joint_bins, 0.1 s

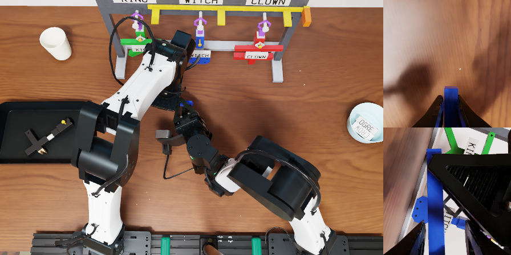R joints 54 123 42 72 35 -104, 364 69 92, 94 31 -13, 1 34 94, 34. L joints -23 120 95 -65 -7 -100, 382 120 74, 5 12 -99, 98 -20 3, 11. Camera 10 43 892, 34 1 -94, 1 -100 0

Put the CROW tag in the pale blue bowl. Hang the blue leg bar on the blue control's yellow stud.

128 128 128 129 128 127 0 127 128 128 128 129 128 0
